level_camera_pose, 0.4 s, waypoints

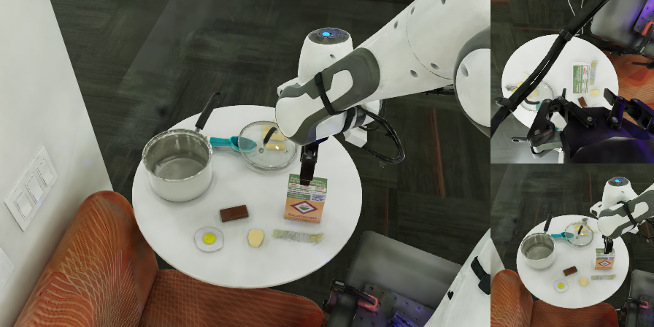R 138 796 678, 0 100 -1, -17 -1 -99, 88. Camera 970, 0 75 66, 100 0 0
R535699420500600499483499401088

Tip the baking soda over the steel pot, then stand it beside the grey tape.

R534699421500600500483500401088
